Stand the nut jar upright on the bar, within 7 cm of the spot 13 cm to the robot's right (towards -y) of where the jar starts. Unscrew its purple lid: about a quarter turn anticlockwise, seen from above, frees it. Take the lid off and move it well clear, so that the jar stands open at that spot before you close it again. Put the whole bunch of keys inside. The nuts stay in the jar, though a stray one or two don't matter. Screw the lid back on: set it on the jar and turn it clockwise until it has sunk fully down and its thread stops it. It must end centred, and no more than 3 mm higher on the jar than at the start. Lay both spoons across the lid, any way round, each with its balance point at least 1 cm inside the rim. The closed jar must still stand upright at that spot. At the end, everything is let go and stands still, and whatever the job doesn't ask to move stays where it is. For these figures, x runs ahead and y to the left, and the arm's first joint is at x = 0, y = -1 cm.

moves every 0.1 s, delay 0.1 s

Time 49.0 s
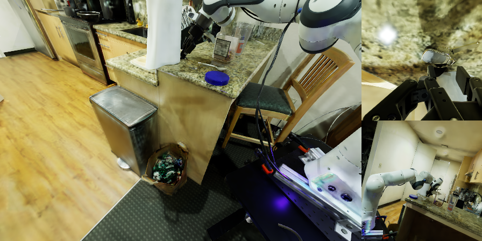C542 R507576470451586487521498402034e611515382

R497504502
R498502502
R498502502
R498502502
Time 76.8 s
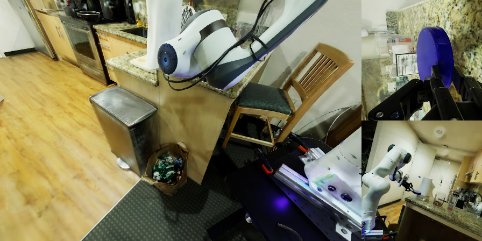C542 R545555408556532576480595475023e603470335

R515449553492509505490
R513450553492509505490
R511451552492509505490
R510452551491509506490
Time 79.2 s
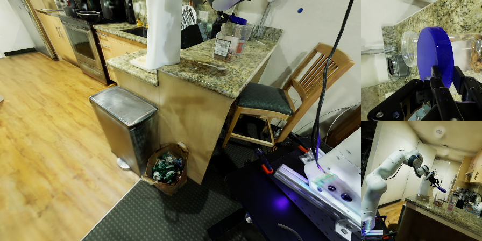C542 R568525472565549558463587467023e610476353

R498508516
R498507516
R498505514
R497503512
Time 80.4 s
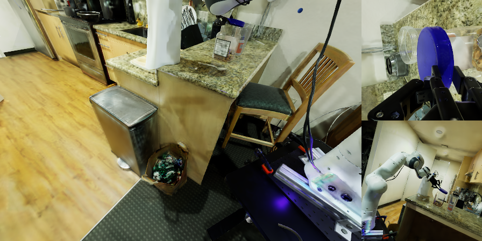C542 R567528477565549558463587467023e609479356

R500498497
R502499498
R504499498
R504499498
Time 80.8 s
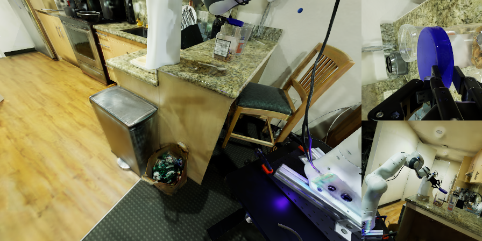C542 R567527477564549559463587467023e608479356

R503500498
R502500497
R502500497
R502500497
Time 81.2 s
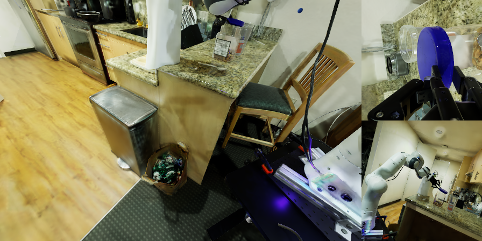C542 R567527477565549558464587467023e608479356

R501500498
R501500498
R501500498
R500500498
R500500498
R500500498
R500500498
R500504498
R500508497
R499510496
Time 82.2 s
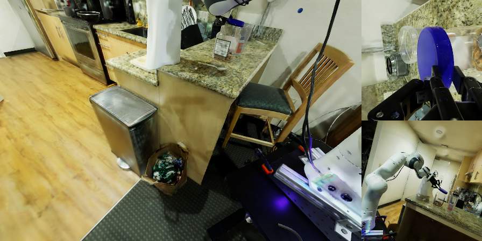C542 R567528477565549558464587467023e608479356

R498511496
R496509496
R494507495
R493506495
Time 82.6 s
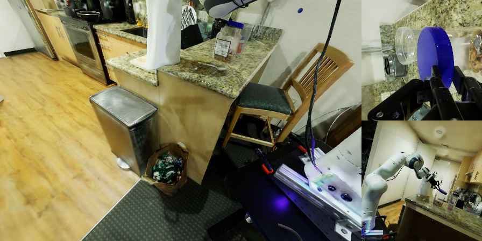C542 R567530476565549558465587465023e608479356

R493506495502501502490
R494508495502501502490
R495509495502501502490
R497507497501502502490
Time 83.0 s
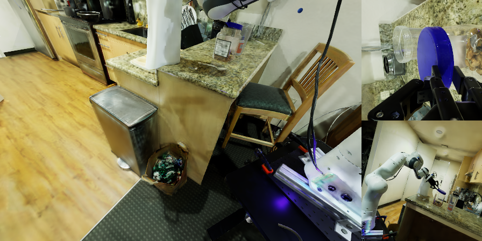C542 R565531474565549558465587466023e607479355

R497505498
R498505499
R498505499
R498505499
R498505499
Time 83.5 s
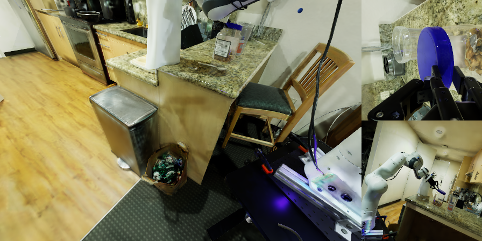C542 R565532474565549558465587466023e607479355

R498505499
R498505499
R498504500
R498504500
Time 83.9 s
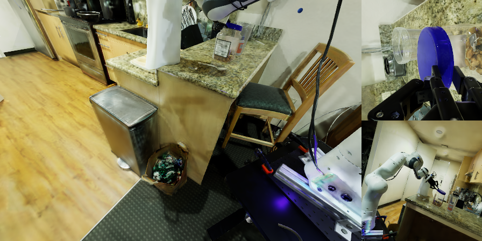C542 R565532474565549558464587467023e607479355

R498504500
R498504500
R498504500
R498506500501500499490
R497508500503500497490
R497509500505499494490
R497511500506499493490
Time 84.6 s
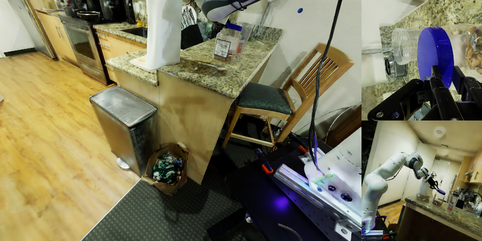C542 R565532473566547558464588469023e607479355

R497512501507499492490
R497514501507498492490
R497515501507498492490
R498516501507498493490
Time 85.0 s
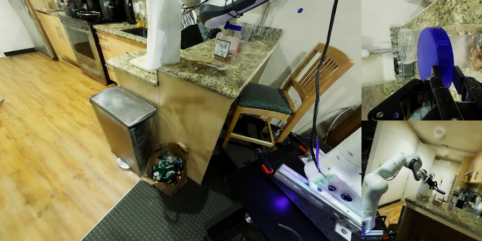C542 R564533472570539560471592474023e604481356

R499515502506498493490
R500512503505498495490
R501507504504498497490
R501504504503498499490
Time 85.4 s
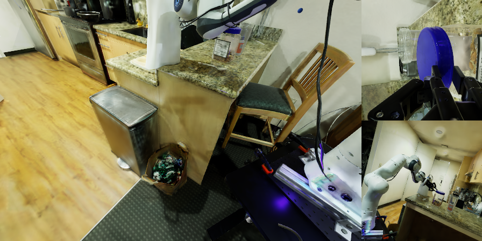C542 R563538472572531562477595479023e602483356

R502503505
R502502505
R502502505
R502502505
R501502505
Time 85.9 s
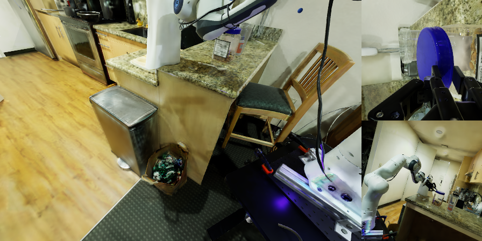C542 R563538472572531562477595479023e601484356

R501502504
R501502504
R501502503
R500501502
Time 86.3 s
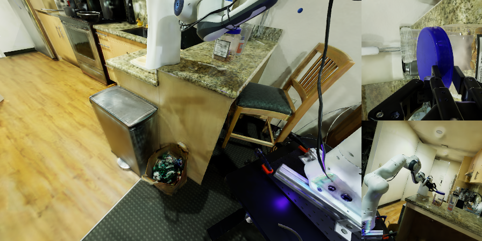C542 R563538472572530563478596480023e601484356

R500501502
hold
R500502500500499500514
R500502498500499500509
R500502498500499500509
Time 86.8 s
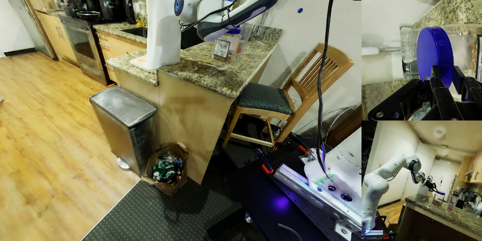C542 R563538472572530563478595480027e601484356

R501499498
R500496498
R500497498
R494496492
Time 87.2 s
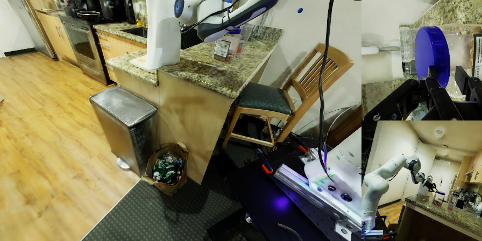C542 R563539472571529564478596481032e601483356

R487496485
R485491484495496504500
R485487484492493507500
R490481487487489512500
R495475491484486514500
